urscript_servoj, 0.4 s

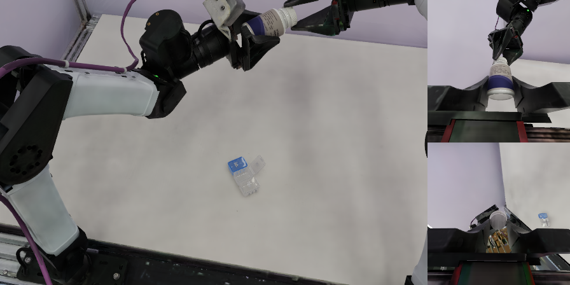R joints 13 126 131 -53 -55 53, 448 -43 301, 19 89 -42, -16 -39 -90, 39. L joints -27 100 56 59 28 4, 418 5 284, 55 -81 22, -79 -59 -19, 50. Camera -112 8 699, 54 10 -84, 17 -99 -1
servoj([0.2204, 2.1907, 2.2814, -0.9192, -0.9683, 0.9183]) # right
rq_move(141) # right
servoj([-0.4735, 1.7392, 0.9696, 1.0246, 0.4902, 0.0739]) # left
rq_move(107) # left

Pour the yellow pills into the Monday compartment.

rq_move(255) # right
servoj([-0.4483, 1.6484, 0.8821, 1.0073, 0.4988, 0.0436]) # left
rq_move(234) # left
